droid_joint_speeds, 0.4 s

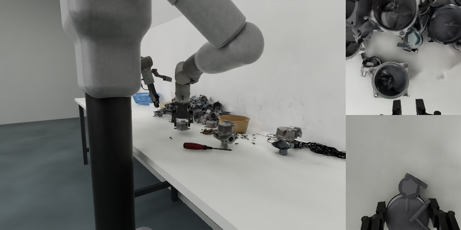R joints 46 15 -87 -91 75 47 -32, 337 130 41, 27 42 -87, 84 -54 0, 53. L joints -4 75 24 -92 -83 53 12, 382 479 75, 31 4 -95, -3 -100 -5, 18. Camera -156 -636 259, 49 85 -19, 86 -50 0

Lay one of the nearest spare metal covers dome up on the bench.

[-0.01, -0.01, -0.05, 0.08, -0.06, -0.06, 0.07, 0.50, -0.02, 0.01, 0.03, 0.00, -0.01, -0.01, 0.00, 0.73]
